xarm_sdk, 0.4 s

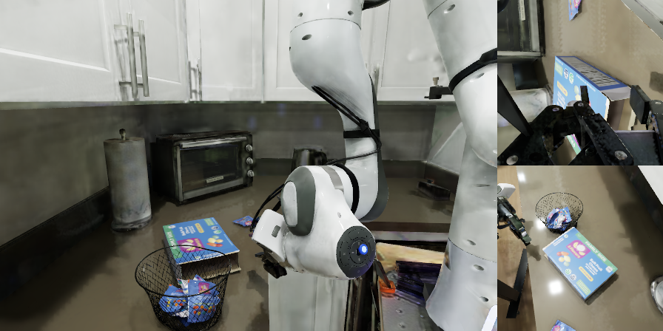R 420 -77 99, 64 -64 -42, -38 21 -90, 46. Camera 204 519 447, 36 -90 -23, -93 -37 0
arm.set_servo_cartesian([420.1, -76.5, 98.7, -115.2, -6.2, -132.3])
arm.set_gripper_position(443)

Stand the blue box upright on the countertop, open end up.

arm.set_servo_cartesian([470.1, -53.1, 70.8, -108.1, 0.1, -115.8])
arm.set_gripper_position(440)
